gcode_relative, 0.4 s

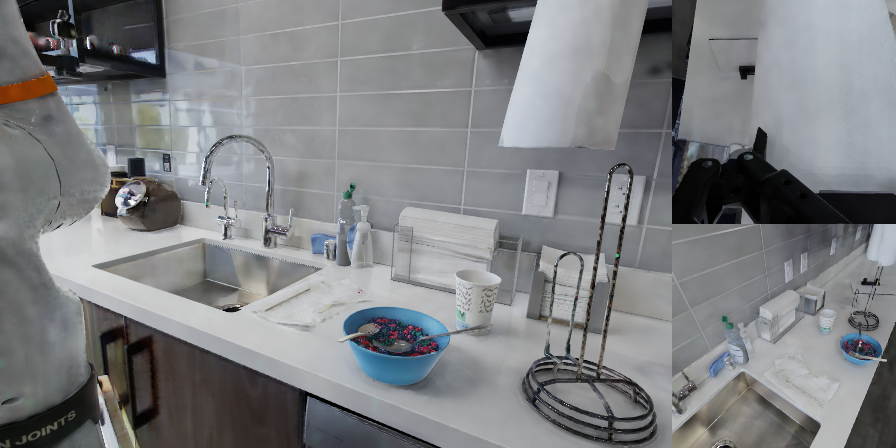R 596 -208 585, 44 -46 -77, 72 69 1, 82. Camera 20 -437 370, 62 76 -21, 78 -63 3

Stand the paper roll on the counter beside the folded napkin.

G91 G1 X-6.6 Y42.4 Z-13.6 A0.2 B0.1 C2.5 S43.2
